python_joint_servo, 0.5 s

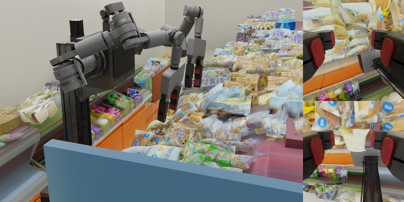R joints 24 114 -13 -45 -43 -82 -105, 321 47 152, -18 23 -96, -19 -96 -20, 106. L joints -153 -49 117 -106 -89 125 -44, 370 410 206, 0 -26 -97, -26 -93 25, 106. Camera 853 -1681 880, -32 88 -34, 94 34 0
right.servo_j([0.424, 1.987, -0.225, -0.785, -0.752, -1.433, -1.834])
right.gripper.move(0.106)
left.servo_j([-2.664, -0.858, 2.045, -1.853, -1.555, 2.178, -0.761])
left.gripper.move(0.106)

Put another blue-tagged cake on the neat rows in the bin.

right.servo_j([0.397, 1.992, -0.233, -0.814, -0.768, -1.406, -1.824])
